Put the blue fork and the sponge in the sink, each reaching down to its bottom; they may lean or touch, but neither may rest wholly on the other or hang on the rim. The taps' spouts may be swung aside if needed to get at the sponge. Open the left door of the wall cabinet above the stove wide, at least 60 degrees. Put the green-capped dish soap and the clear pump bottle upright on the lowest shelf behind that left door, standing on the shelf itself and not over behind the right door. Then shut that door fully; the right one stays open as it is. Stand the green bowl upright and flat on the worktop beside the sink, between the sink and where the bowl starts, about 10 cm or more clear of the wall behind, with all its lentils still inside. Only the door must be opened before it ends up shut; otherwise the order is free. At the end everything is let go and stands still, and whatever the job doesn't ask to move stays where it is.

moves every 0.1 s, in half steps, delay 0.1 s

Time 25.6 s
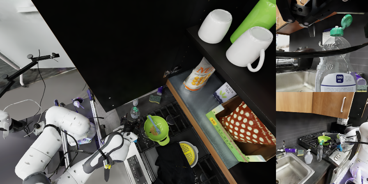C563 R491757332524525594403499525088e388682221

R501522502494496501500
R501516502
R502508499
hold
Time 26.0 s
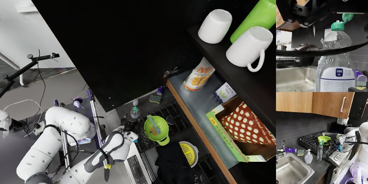C563 R491760332523528593403501523088e390682221

hold
hold
R499496498
R499496498
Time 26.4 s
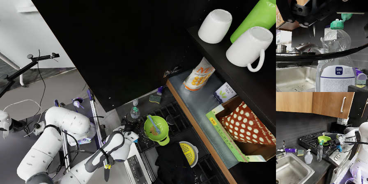C563 R491761332522528593403500523088e391682221

R499496498
R499496498
R499496498
R499496498
R497496499
R498496501
R498496501
R497496504
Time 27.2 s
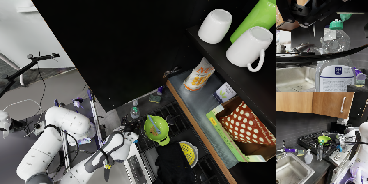C563 R491761332523528593403500524088e390682221

R497496504
R501502522
R508510539
R510512538
R512520546
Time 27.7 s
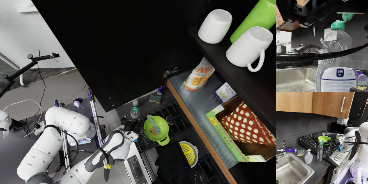C563 R491760334523528593403500523088e391683221

R511524544
R512526542
R509524534
R510522526
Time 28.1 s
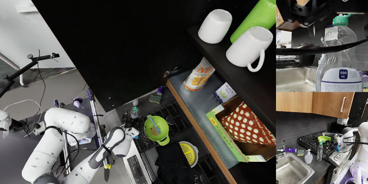C563 R492761339522527594403500523088e396685220

R510522522
R511524519
R509524520
R510526522
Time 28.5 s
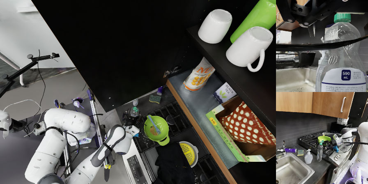C563 R493762343522527594403500523088e400688220

R510526522
R510524517
R510522510
R509522504
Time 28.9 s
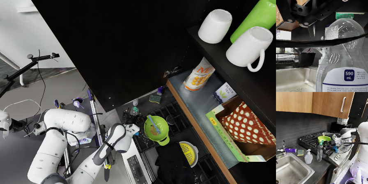C563 R493762345522527594403500523088e403689220

R507522501
R507522501
R505522502
R506518503
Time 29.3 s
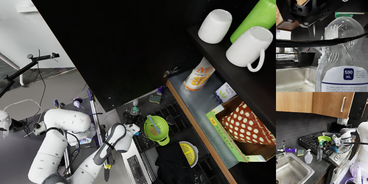C563 R494763345523527594403500523088e404690220

R505512504
R504506503
hold
hold
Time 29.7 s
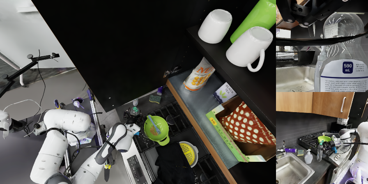C563 R494765346522528593403500523088e406691220

hold
R498498497
R498498497
R496498497
R496498497
R496498497
R496498497
hold
R497498499
R497498502
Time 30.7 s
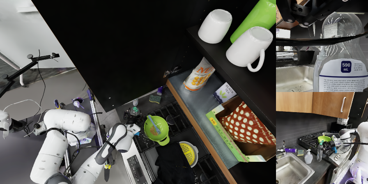C563 R495765346523528593403500524088e406691220

R497498502
R497498502
R497498502
hold
hold
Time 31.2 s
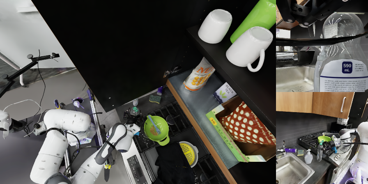C563 R494765346523528593403500524088e405691220

hold
hold
R499500498498500501460
R499500498498500501460
R499500498498500501460
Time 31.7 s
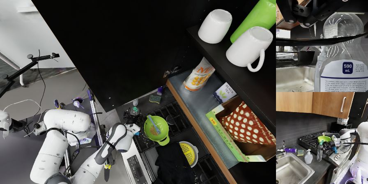C563 R494765346523528593403500524086e405691220

R499500498498500501460
R499500498498500501460
R500500500498500501460
R502500499498500501460
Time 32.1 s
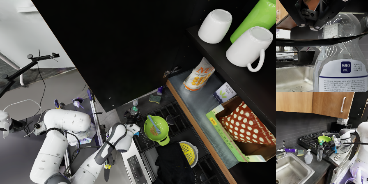C563 R494765346522528593403500523061e405690220

R502500499500500500460
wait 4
R503480501
R503460501
R503440501
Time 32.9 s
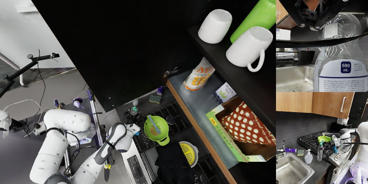C563 R494764346522528593403500524061e405690220

R497430499
R493448499
R490468499
R489486501
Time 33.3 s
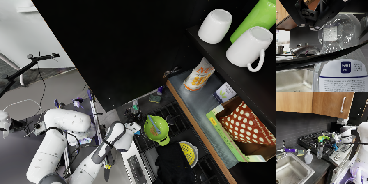C563 R496756346523529593403501524061e403686220

R492492502
R495492503
R497492502
R497492502
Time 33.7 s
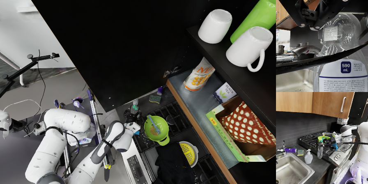C563 R495755346523529593403500524061e402684220

R498494501
R498494501
hold
hold
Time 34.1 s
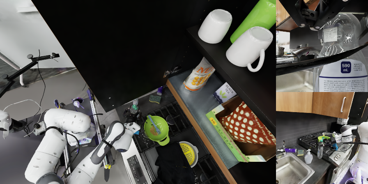C563 R494755346522528593403499524061e402684220

hold
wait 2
R500466500
R500430500504498500490
R501388490505500502490
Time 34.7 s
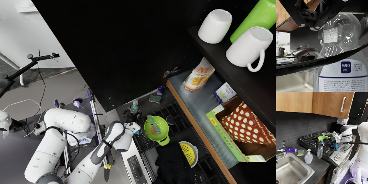C563 R494752346522527594403499523061e400683220

R502366478505502504490
R507362455501506506490
R509368438498508508490
R515376423495510507490
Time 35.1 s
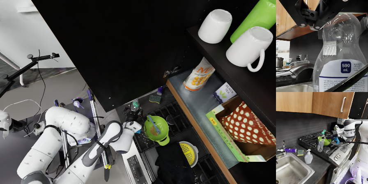C563 R497731343523523595403500524061e390678222

R521380418495512507490
R524382416495514507490
R527380417497514506490
R534376417497514506490
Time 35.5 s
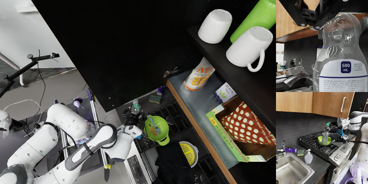C563 R499712331528525592404500529061e375671227

R539370417498514505490
R541360422500516504490e471498514
R543354426502516503490e483498510
R546348434502518503490
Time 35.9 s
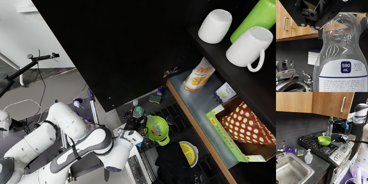C563 R504694319535529589407501537061e366667232

R546346438504518503490
R548344446504520503490
R549344452502522503490
R554344461502522503490
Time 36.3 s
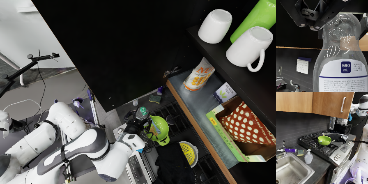C563 R509672310544529585411502546061e364664234

R558346468500524504490
R565346478500526504490
R574346484498528505490
R579344490498530505490
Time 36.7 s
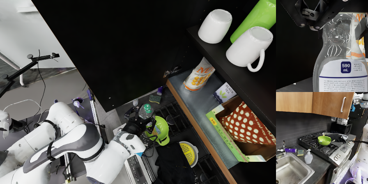C563 R514649305554528580417503555061e365658237

R583342493500532504490
R595344493500534504490
R605348492499536503490
R619388491502534503490
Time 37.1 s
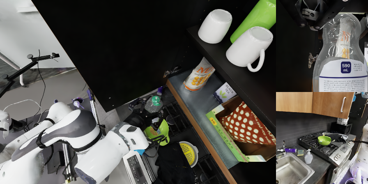C563 R521627304564529571425503566061e369646242

R628424491504532503490
R633454493505530502490
R606468494505522502490
R605480495505520502490
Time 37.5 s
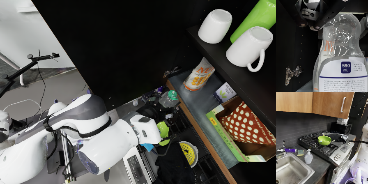C563 R535618304573530562435503576061e377634249

R606486494507520501490
R614492496509520500490
R595490498506516499490
R597488510506514499490
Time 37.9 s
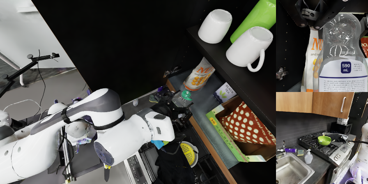C563 R547619303577530556440502580061e386628253

R601484517506512499490
R588482515506512499490
R594482526505510497490
R598480533503508498490
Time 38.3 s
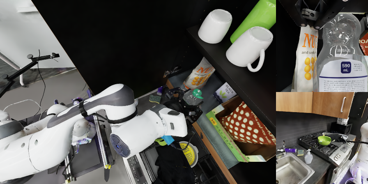C563 R558621306579530554443500582061e395625256

R584478529503508496490
R589476533503506496490
R594476537502506495490
R581474531502506495490
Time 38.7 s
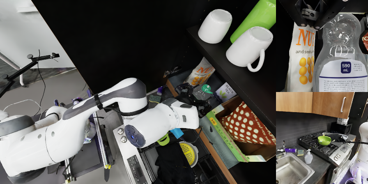C563 R567622312579531554444499583061e405622260

R587476537502506495490
R587474537501506493490
R581474531501506493490
R576474529498504492490
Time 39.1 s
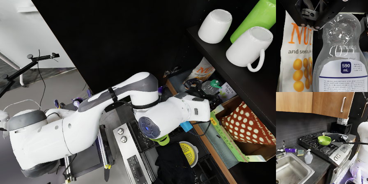C563 R577623318579531554444497583061e414621264

R567472527498504492490
R560472522498504492490
R554472518500504491490
R546472513501504493490
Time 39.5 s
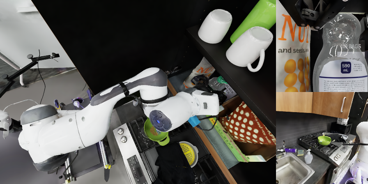C563 R585623322579531553444498583061e422621268

R536478507501504493490
R528482505499504494490
R522488502498504492490
R519490501498504492490
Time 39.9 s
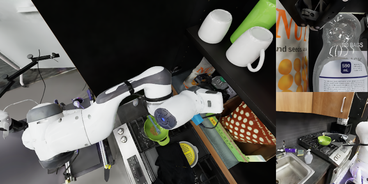C563 R588624323579531553444498583061e426621270

R519494501500504491490
R517494502501504493490
R515494503501504493490
R514494504499504494490
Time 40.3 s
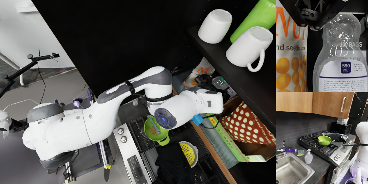C563 R589624323579530553445498584061e426622270

R514494504499502494490
R514494504499502494490e512506498
R514494504499502494490
R511494503
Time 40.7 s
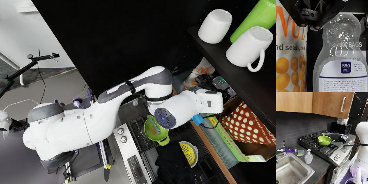C563 R589624323580530552446499584061e426622270

R508494502
R504494500
R503494496
R501494497
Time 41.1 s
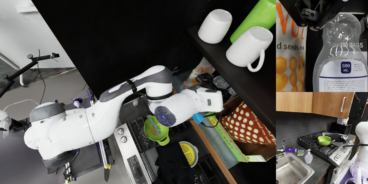C563 R590624324581528552446500584061e427622270

R501494497
R499496498
R498496501
R499496503
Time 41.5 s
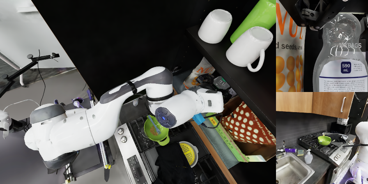C563 R591624323581528552446501584061e428622270

R497496504
R497496504
R498496501
hold
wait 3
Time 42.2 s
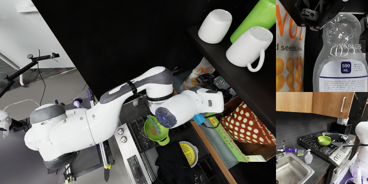C563 R591623323581528552446501584061e428622269

hold
hold
hold
hold
